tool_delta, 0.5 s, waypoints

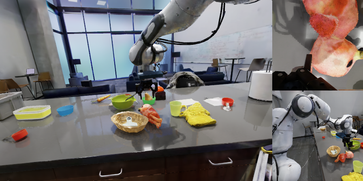R 54 251 720, 2 100 0, -99 2 -13, 73. Camera 387, -2 26 97, 100 7 0

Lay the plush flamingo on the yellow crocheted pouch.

R511501500498499496499
